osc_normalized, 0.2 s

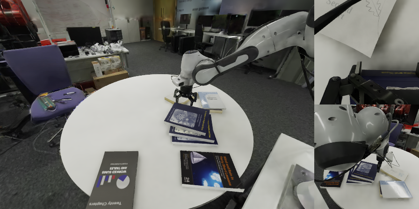R 648 -101 49, 2 0 -100, -90 -44 -2, 87. Camera 228 464 562, 63 -50 -60, -64 -77 -3

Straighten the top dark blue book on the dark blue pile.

[-0.008, 0.086, 0.001, 0.001, -0.001, 0.097, -0.99]
